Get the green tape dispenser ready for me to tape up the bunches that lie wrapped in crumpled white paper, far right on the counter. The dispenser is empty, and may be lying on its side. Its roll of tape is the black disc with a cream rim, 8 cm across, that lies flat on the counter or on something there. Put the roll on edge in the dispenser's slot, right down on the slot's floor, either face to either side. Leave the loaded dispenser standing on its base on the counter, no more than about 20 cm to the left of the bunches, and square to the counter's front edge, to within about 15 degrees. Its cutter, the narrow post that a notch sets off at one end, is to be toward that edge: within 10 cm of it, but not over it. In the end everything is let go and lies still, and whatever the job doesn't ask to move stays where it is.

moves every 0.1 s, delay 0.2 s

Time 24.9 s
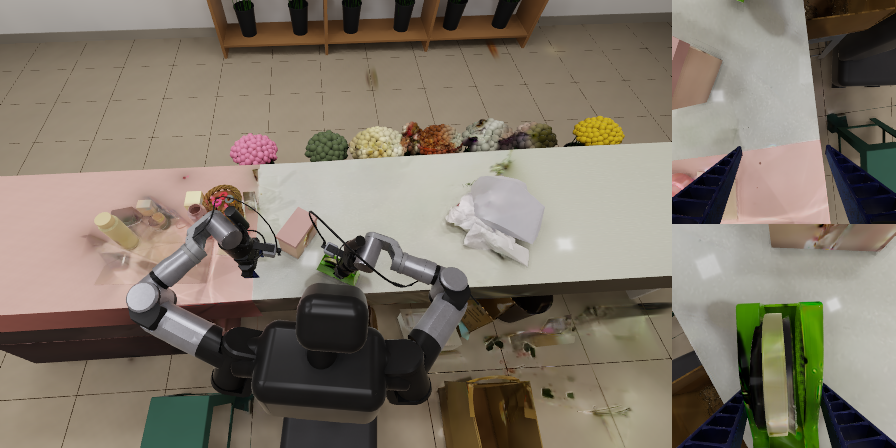C560 R504806380458588521545500589057e586737334 L433781369526597499493501400078e378717320

R535501505500511500490
R536501505500511500490
R536501506500511500490
R523501504500507500490e510503488
R523501503500508500490e510503488
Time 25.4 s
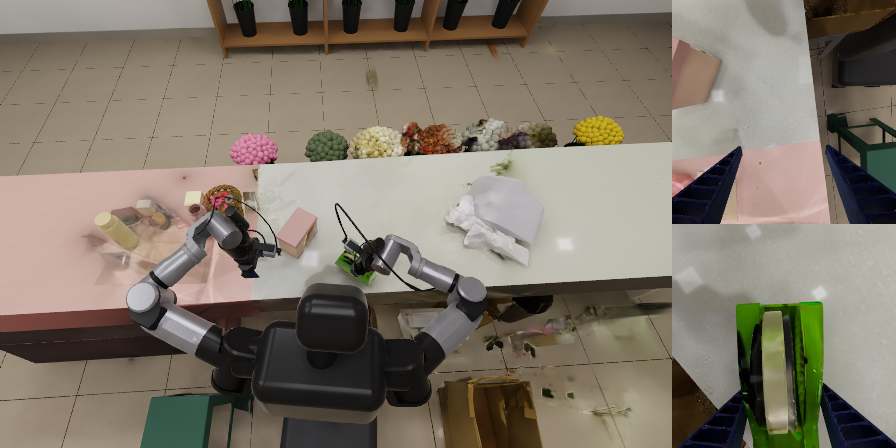C560 R523806383463588529562500578057e596734325 L433781369526597499493501400078e378717320

R529501504499510501490
R538501506500511500490
R525501504500508500490
R524501504500508500490
R529501504500510500490
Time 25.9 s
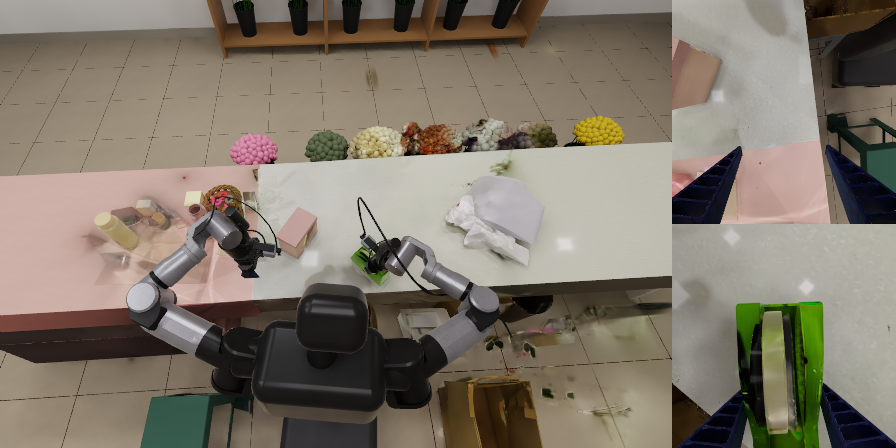C560 R537806385468588535574500567057e603733318 L433781369526597499493501400078e378717320

R539501506500512499490
R525501504499507500490
R525501505499508500490
R531501506500510500490
R540501507500512499490
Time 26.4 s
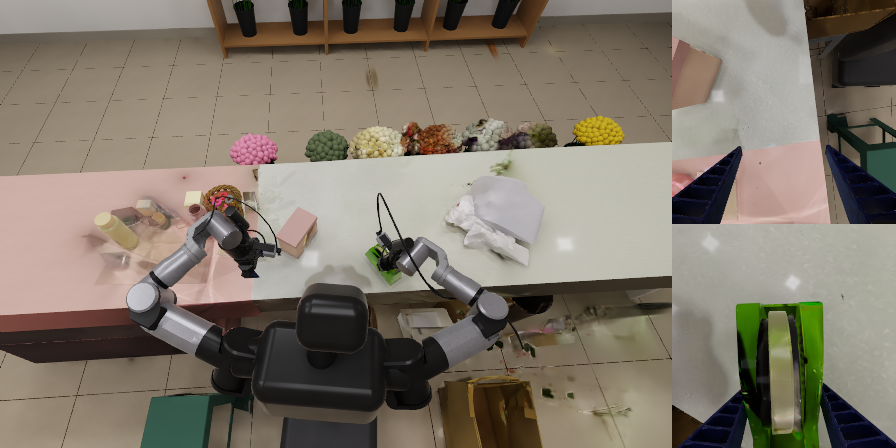C560 R550806387473588538583501556057e606730313 L433781369526597499493501400078e378717320

R526501504500508500490e505502491
R525501504500508500490e504503491
R532501504500510500490
R540501506500512499490
R526500504500508500490
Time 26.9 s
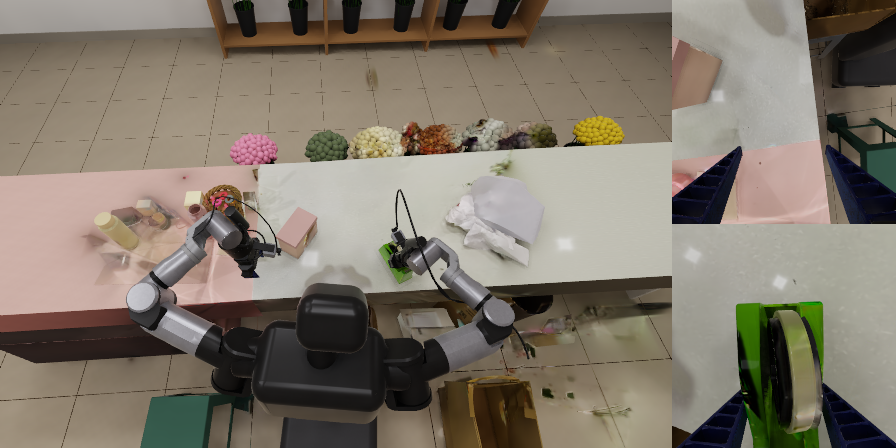C560 R564806390480588542591501542057e609729308 L433781369526597499493501400078e378717320

R525500504500508500490
R532501505500510500490
R541501506500513499490
R526501504500509500490
R525500504500508500490
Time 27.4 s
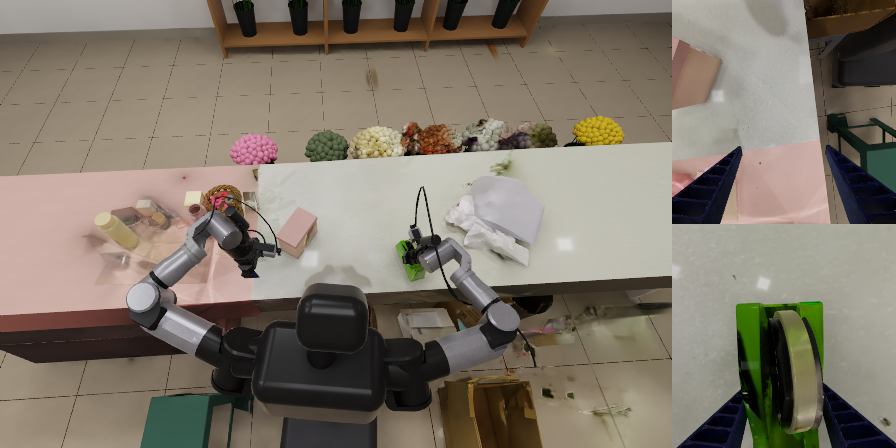C560 R580807392488588545597500526057e611728305 L433781369526597499493501400078e378717320

R532500505500510500490
R538501505500511499490
R527507504500508500490
R517514502500505500490
R509515500e499512500
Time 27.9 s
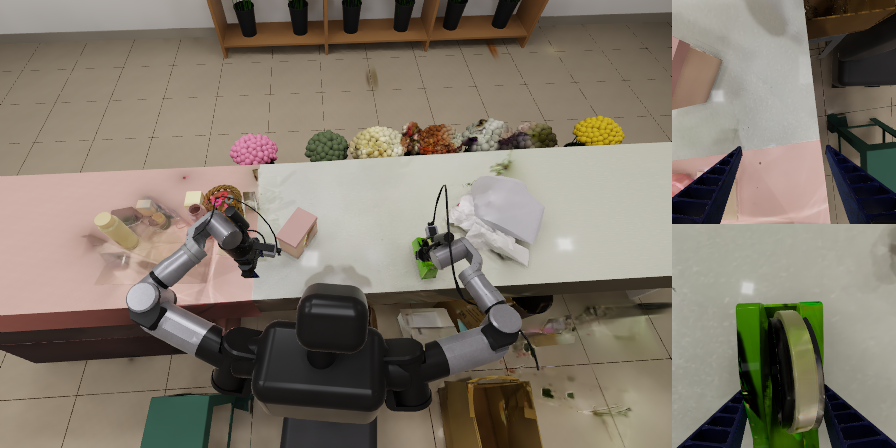C560 R594807395495588547599500510057e611727304 L433781369526597499493501400078e378717320

R505514498e499511500
R502509499
R503505500
R503503500500501500524
R502503500499501500524
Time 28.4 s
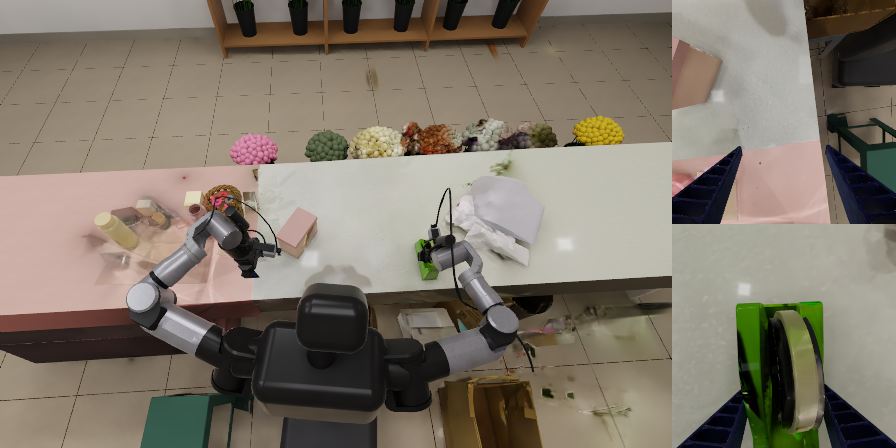C560 R597813395496588547600500507057e611731304 L433781369526597499493501400078e378717320

R502502499499501500520
R502506495
R502506494
R502506494
R502505495
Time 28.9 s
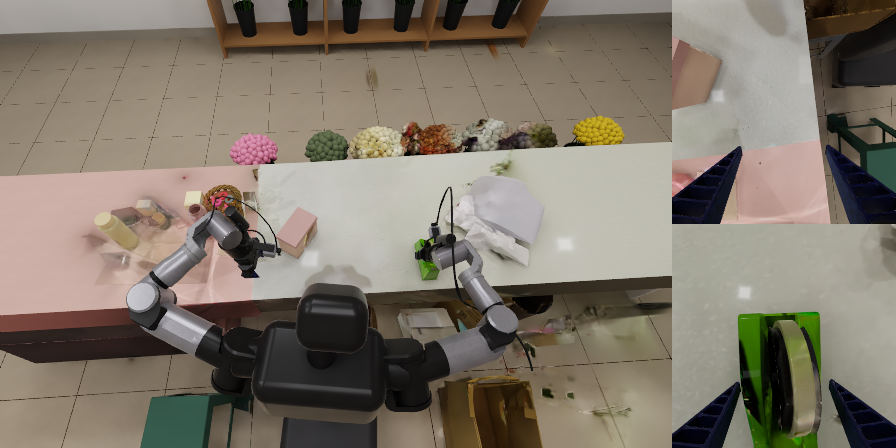C560 R597811396496588548600501507080e611731304 L433781369526597499493501400078e378717320

R502490489
R502475483
R501462482501499500523
R499459480501499500523
R500453480500499499513
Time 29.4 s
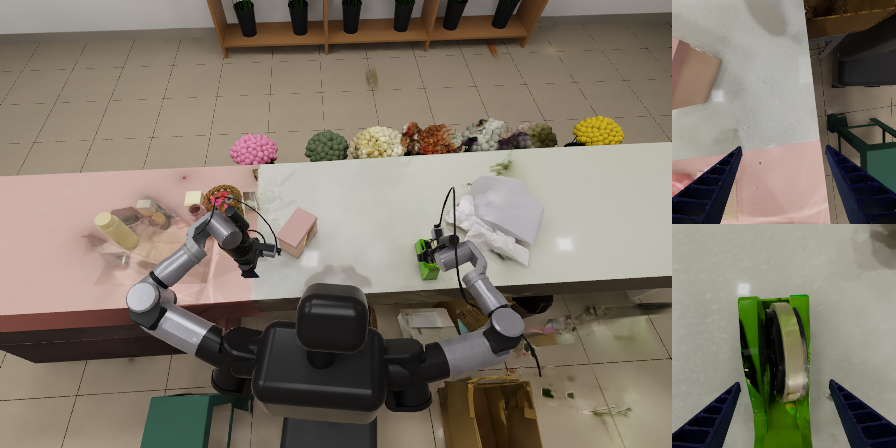C560 R598806391496588547600501506084e612725300 L433781369526597499493501400078e378717320

R498448481
R498466491
R499489499
R499501499
hold
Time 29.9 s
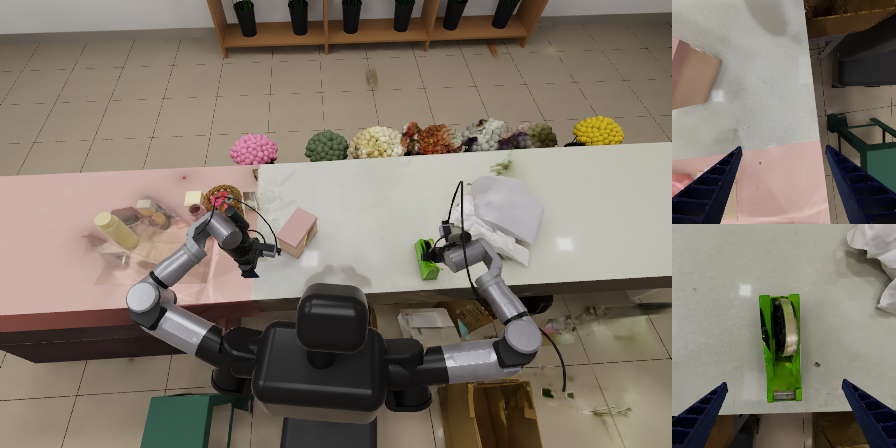C560 R598786383497588547600500506102e613711291 L433781369526597499493501400078e378717320

hold
hold
hold
hold
hold
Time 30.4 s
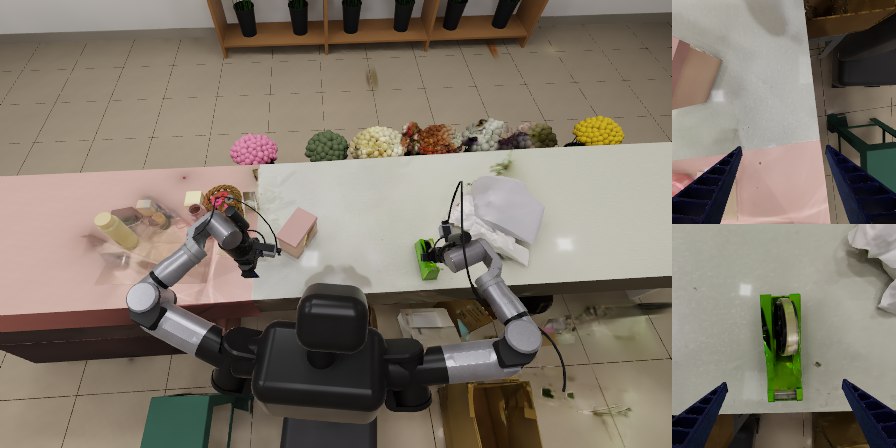C560 R598786383497588547600500507102e613711291 L433781369526597499493501400078e378717320

hold
hold
hold
hold
hold
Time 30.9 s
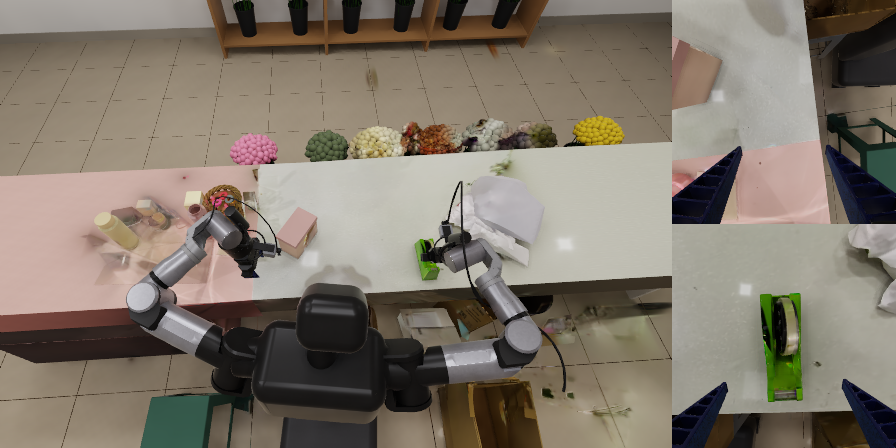C560 R598786383497588547600500507102e613711291 L433781369526597499493501400078e378717320

hold
hold
hold
hold
hold
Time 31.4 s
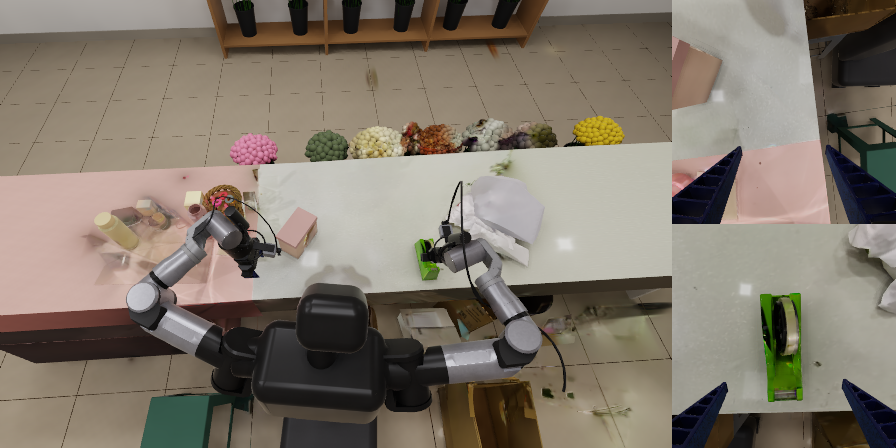C560 R598786383497588547600500507102e613711291 L433781369526597499493501400078e378717320

done
